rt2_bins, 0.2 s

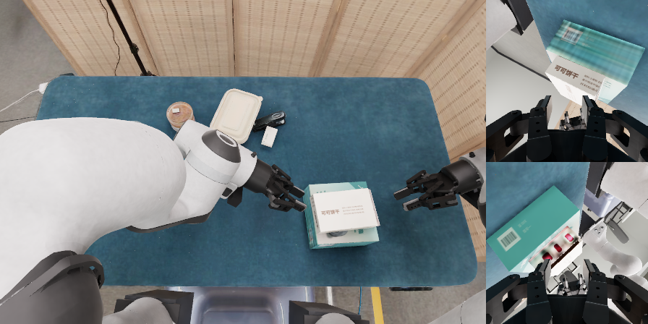R 357 -395 152, -39 83 -40, -74 -2 68, 40. L 333 -119 166, -25 -86 -45, 87 1 -50, 38. Camera 148 10 847, 37 2 -93, 8 -100 1

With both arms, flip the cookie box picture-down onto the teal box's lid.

0 128 129 127 128 129 128 136 128 128 128 129 128 127 136
